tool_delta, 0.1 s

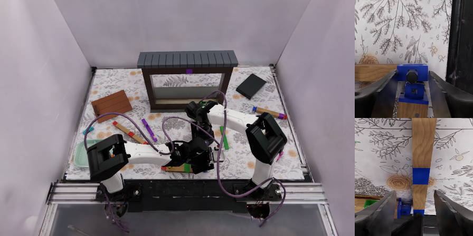R 94 897 391, -3 100 2, 100 3 6, 47. L 108 900 289, 71 70 4, 5 1 -100, 39. Camera 949, -2 86 51, 100 2 0

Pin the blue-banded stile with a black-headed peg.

R495507523497497500501 L501499499500500500501
